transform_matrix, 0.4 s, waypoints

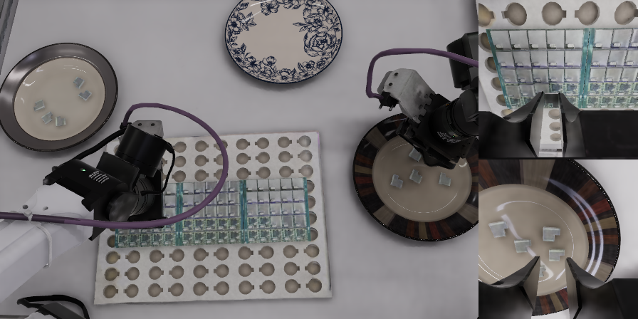R 328 -237 45, 17 27 -95, 87 -49 2, 30. L 209 219 53, 32 3 -95, 4 -100 -1, 16. Camera -2 5 854, 36 9 -93, 4 -100 -8
right matrix: 0.456 0.873 0.172 0.328 0.831 -0.487 0.269 -0.237 0.318 0.020 -0.948 0.045; gripper: 0.030
left matrix: 0.946 0.045 0.321 0.209 0.039 -0.999 0.025 0.219 0.322 -0.012 -0.947 0.053; gripper: 0.016

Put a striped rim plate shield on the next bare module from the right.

right matrix: 0.455 0.873 0.175 0.330 0.824 -0.487 0.290 -0.237 0.338 0.013 -0.941 0.044
left matrix: 0.937 0.065 0.343 0.209 0.060 -0.998 0.026 0.218 0.344 -0.004 -0.939 0.058; gripper: 0.012
